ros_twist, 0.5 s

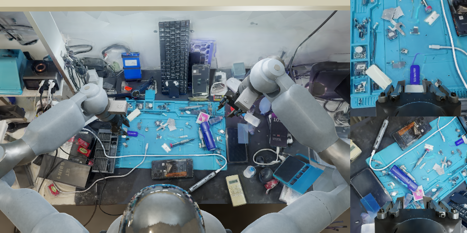R 467 -205 198, 2 28 -96, 58 78 24, 38. L 460 166 29, -3 -26 -97, -99 11 0, 37. Camera 14 -15 1269, 38 -1 -93, -1 -100 1

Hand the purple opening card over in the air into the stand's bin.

right_twist: {linear: {x: 0.000, y: 0.000, z: 0.000}, angular: {x: 0.00, y: 0.00, z: 0.00}}
right_gripper: {position: 0.037}
left_twist: {linear: {x: 0.000, y: 0.001, z: -0.018}, angular: {x: 0.00, y: 0.00, z: 0.00}}
left_gripper: {position: 0.035}
